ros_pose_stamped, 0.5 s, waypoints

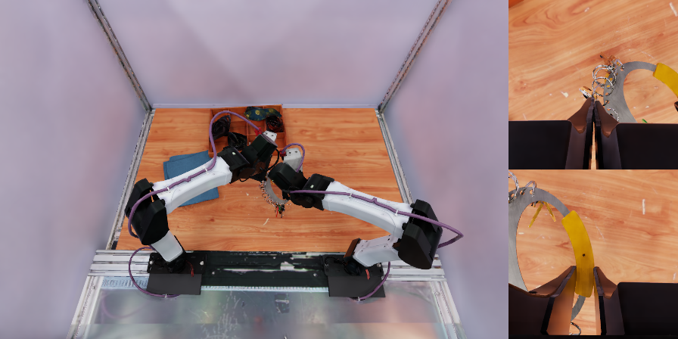R 236 -86 142, 69 7 -72, 17 -98 7, 18. L 281 11 164, 56 -28 -78, -38 -92 5, 2. Camera -167 19 944, 51 2 -86, 1 -100 -1
right_pose: {position: {x: 0.2359, y: -0.0861, z: 0.1421}, orientation: {x: -0.922, y: -0.092, z: -0.376, w: 0.001}}
right_gripper: {position: 0.0180}
left_pose: {position: {x: 0.2815, y: 0.0113, z: 0.1638}, orientation: {x: 0.927, y: -0.175, z: 0.319, w: 0.088}}
left_gripper: {position: 0.0020}

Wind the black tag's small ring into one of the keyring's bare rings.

right_pose: {position: {x: 0.2381, y: -0.0883, z: 0.1421}, orientation: {x: -0.920, y: -0.087, z: -0.381, w: -0.005}}
right_gripper: {position: 0.0000}
left_pose: {position: {x: 0.2795, y: 0.0085, z: 0.1618}, orientation: {x: 0.898, y: -0.178, z: 0.390, w: 0.102}}
left_gripper: {position: 0.0000}
